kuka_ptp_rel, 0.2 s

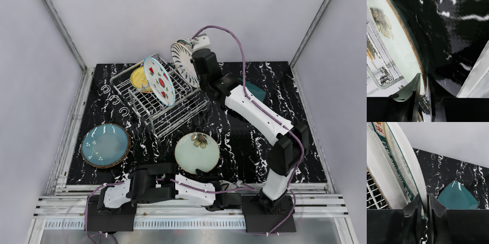R joints 38 102 99 -21 34 -2, 452 -64 320, 94 3 -34, 13 -95 27, 7. L joints -91 128 79 -42 -52 -2, 132 -44 21, 79 0 -61, -61 -1 -79, 10. Camera -169 11 963, 50 1 -86, 0 -100 -1

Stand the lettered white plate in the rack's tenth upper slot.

R: PTP_REL {A1 -0.60, A2 -0.11, A3 -0.05, A4 0.31, A5 -0.52, A6 -0.28}
R: GRIP(22.1)
L: PTP_REL {A1 -0.01, A2 -0.08, A3 -0.13, A4 0.04, A5 -0.02, A6 0.05}
L: GRIP(0.0)
